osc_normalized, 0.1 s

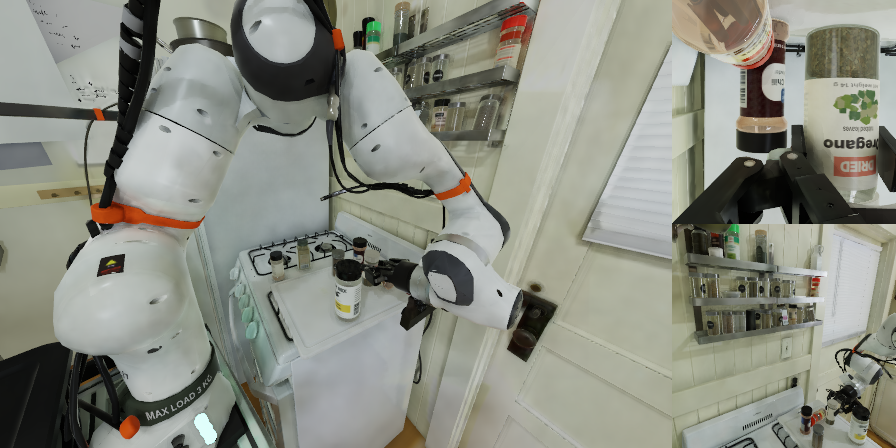R 475 -56 161, 17 95 -25, -98 17 -2, 43. Camera 17 -368 500, 66 66 -36, 71 -70 1

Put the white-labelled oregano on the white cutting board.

[-0.001, 0.000, -0.016, 0.004, -0.004, 0.008, 0.92]
